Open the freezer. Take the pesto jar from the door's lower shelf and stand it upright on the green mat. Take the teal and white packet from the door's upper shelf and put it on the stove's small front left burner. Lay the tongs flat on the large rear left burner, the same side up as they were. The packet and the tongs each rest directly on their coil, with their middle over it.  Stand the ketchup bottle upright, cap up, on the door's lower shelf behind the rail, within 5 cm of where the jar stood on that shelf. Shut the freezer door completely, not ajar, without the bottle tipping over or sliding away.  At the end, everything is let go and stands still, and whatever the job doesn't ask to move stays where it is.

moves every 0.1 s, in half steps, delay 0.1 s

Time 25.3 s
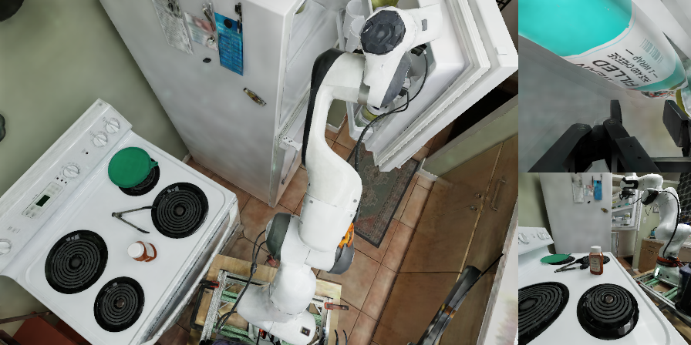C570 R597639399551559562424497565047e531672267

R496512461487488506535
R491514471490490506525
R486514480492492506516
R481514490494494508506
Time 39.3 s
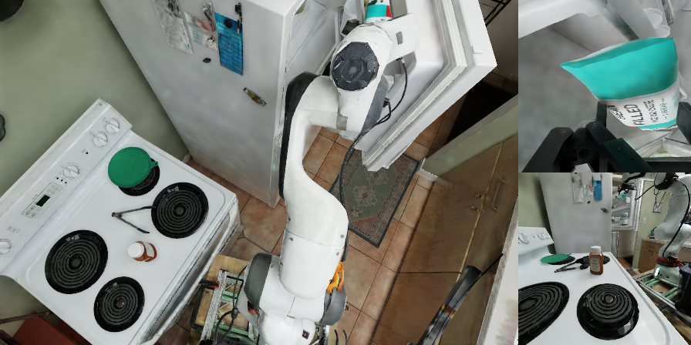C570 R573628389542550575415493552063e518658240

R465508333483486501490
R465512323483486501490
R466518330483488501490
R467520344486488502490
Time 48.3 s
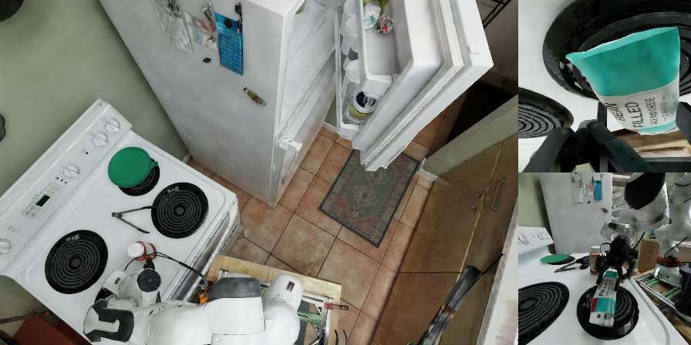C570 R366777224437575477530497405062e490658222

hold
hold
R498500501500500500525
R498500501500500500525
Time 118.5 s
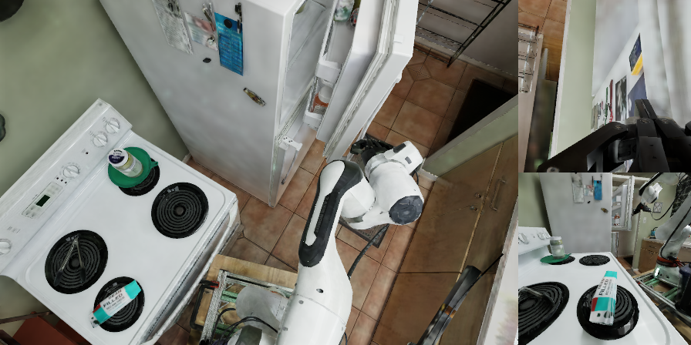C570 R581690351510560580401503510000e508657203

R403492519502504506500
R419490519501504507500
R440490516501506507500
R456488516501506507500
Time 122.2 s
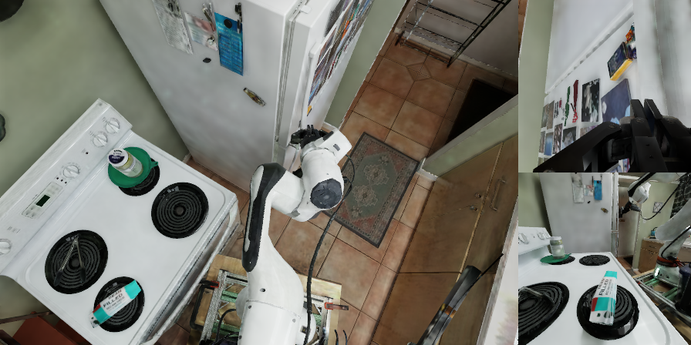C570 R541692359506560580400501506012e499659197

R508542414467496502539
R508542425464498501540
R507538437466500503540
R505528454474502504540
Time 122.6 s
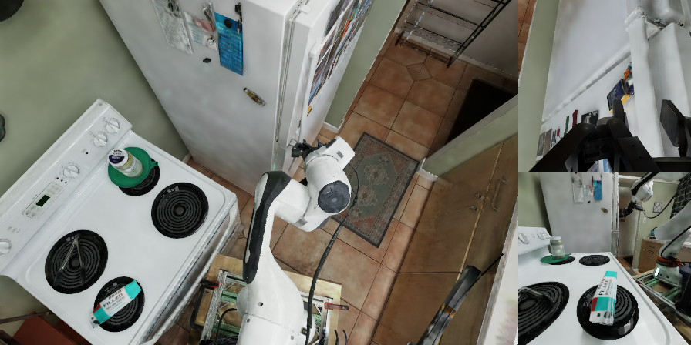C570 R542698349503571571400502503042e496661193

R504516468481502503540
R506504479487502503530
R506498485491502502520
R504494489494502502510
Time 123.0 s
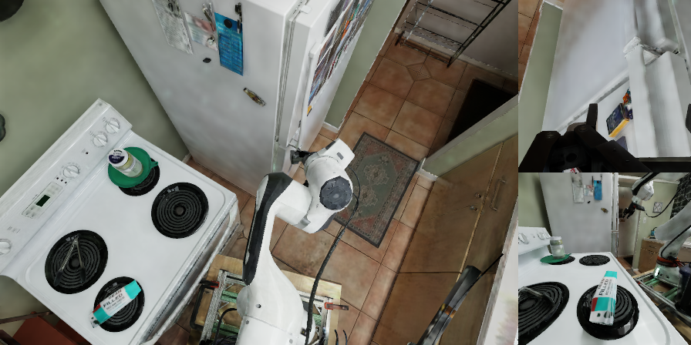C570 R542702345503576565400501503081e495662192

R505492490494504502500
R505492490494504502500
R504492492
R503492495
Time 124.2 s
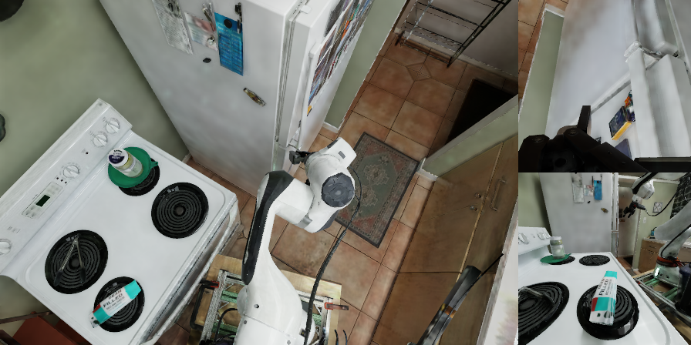C570 R542701343503578562400501504087e494662193

hold
hold
hold
hold
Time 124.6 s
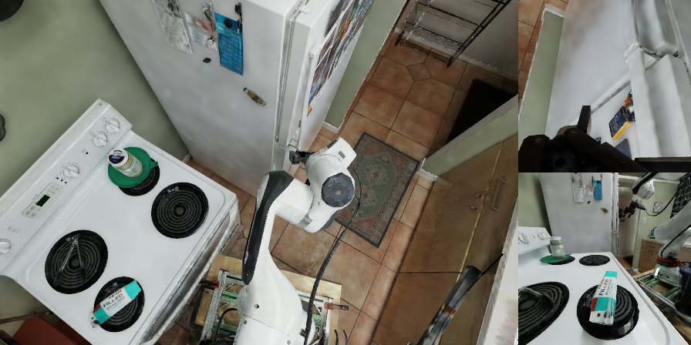C570 R542701343503578562400501504087e494662193

hold
hold
hold
hold
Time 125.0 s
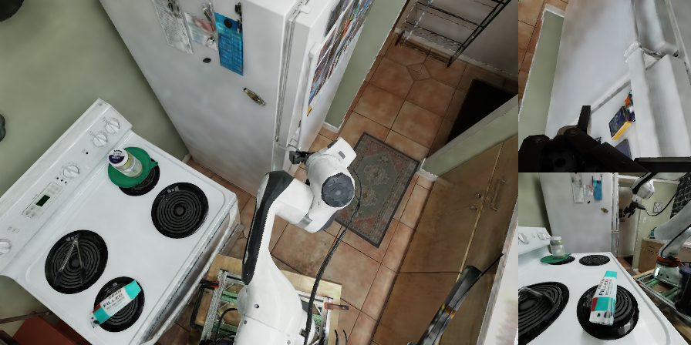C570 R542701343503578562400501504087e494662193

done
